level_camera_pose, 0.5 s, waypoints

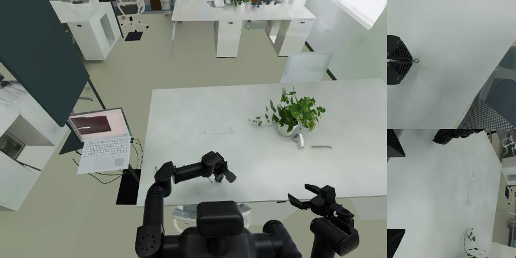R 501 962 385, -34 59 73, 91 0 42, 108. L 142 1188 546, 8 99 7, -79 10 -60, 3. Camera 1234, -2 77 64, 100 3 0
R625741346466559573591500542108 L535797387508599507421510440003

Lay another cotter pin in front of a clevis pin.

L492797391482598501403483481000
